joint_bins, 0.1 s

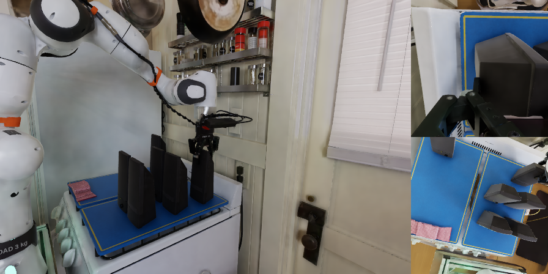R joints 28 14 -31 -111 8 123 -97, 602 -10 202, 0 -1 -100, -100 0 0, 59. Camera 72 -646 444, 63 75 -17, 77 -64 3

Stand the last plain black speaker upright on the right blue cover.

128 128 128 128 128 128 128 56
